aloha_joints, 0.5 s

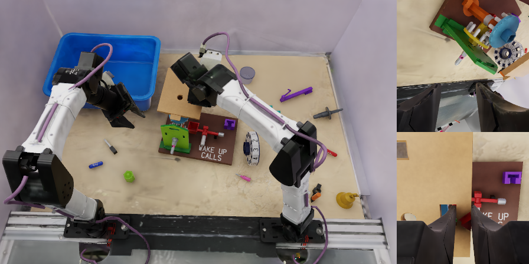R joints 47 113 114 -62 31 49, 363 -11 217, 64 -5 -76, -16 -98 -7, 17. L joints -4 87 81 -67 26 -41, 288 189 206, 22 -45 -87, 49 -72 50, 44. Camera -158 -1 963, 47 0 -88, 2 -100 2
[-0.073, 1.521, 1.410, -1.161, 0.452, -0.722, 0.49, 0.820, 1.973, 1.997, -1.082, 0.540, 0.857, 0.19]

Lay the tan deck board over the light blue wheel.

[-0.073, 1.521, 1.410, -1.161, 0.452, -0.722, 0.49, 0.842, 1.988, 1.928, -0.997, 0.640, 0.838, 0.03]
